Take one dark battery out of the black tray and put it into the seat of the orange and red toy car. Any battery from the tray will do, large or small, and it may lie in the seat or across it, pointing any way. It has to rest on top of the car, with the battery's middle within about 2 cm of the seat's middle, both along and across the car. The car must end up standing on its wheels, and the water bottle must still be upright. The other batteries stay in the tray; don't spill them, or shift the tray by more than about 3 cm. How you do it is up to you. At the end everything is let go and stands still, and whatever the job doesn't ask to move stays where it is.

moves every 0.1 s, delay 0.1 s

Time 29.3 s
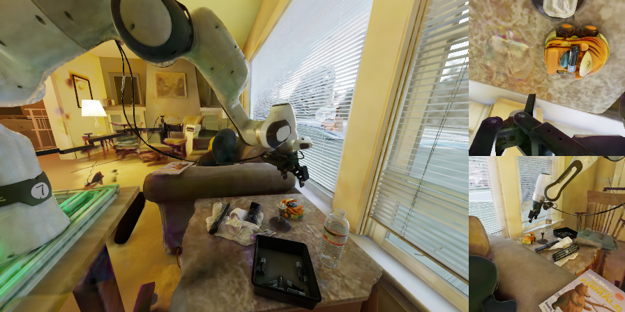C516 R567576401530594513453503588088e458462340

R502498504
R502499502
R502499501
hold
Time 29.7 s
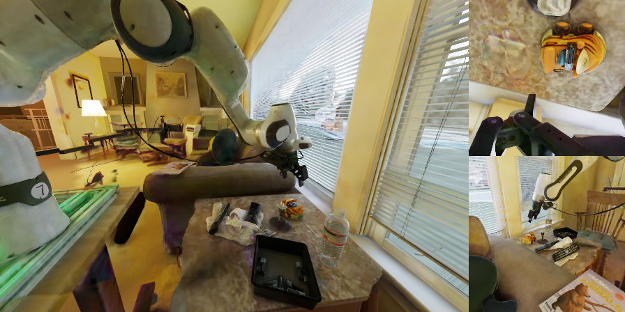C516 R567576402530594514454501589088e458462340

hold
hold
hold
hold
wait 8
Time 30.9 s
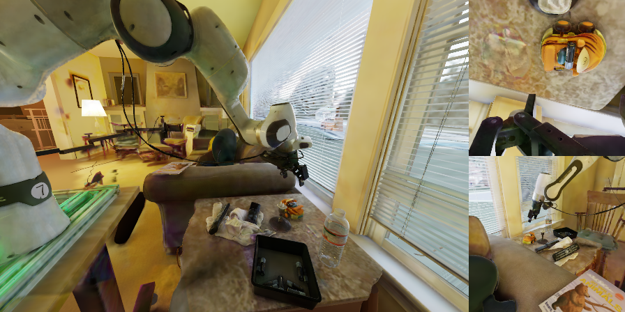C516 R568575402531594514454502589088e458462340

hold
hold
hold
hold
